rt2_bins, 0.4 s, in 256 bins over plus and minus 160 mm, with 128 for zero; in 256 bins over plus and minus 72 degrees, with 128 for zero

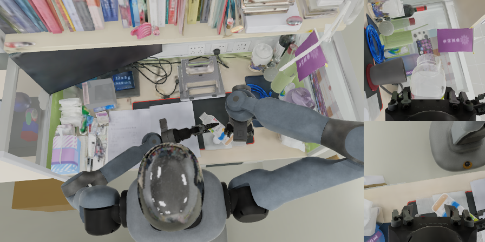R 253 -264 235, -5 -14 -99, 17 97 -15, 64. L 338 -196 152, 16 -98 13, -22 9 97, 57. Camera -49 -21 1299, 34 -2 -94, -8 -100 -1

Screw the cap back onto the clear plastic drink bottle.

0 138 138 94 132 127 136 97 122 179 123 157 88 124 213
